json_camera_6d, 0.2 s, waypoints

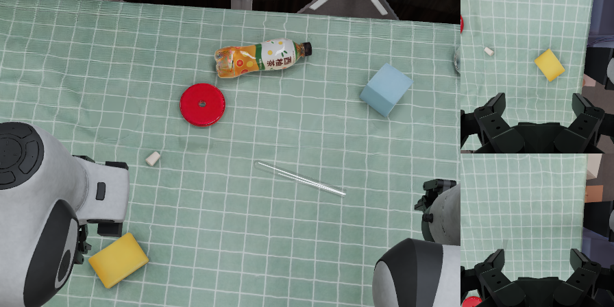R 279 125 785, 1 27 96, -11 96 -27, 85. L -214 94 807, -3 28 96, -5 96 -29, 85. Camera 1088, 0 -28 -96
{"right": {"position": [0.279, 0.125, 0.785], "rotation": [0.994, 0.102, -0.040, -0.109, 0.958, -0.266], "gripper": 0.085}, "left": {"position": [-0.214, 0.094, 0.807], "rotation": [0.999, 0.052, 0.011, -0.047, 0.957, -0.286], "gripper": 0.085}}

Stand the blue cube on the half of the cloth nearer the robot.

{"right": {"position": [0.285, 0.095, 0.820], "rotation": [0.984, 0.167, -0.060, -0.177, 0.941, -0.290], "gripper": 0.085}, "left": {"position": [-0.216, 0.112, 0.840], "rotation": [0.997, -0.026, 0.078, 0.048, 0.953, -0.300], "gripper": 0.085}}
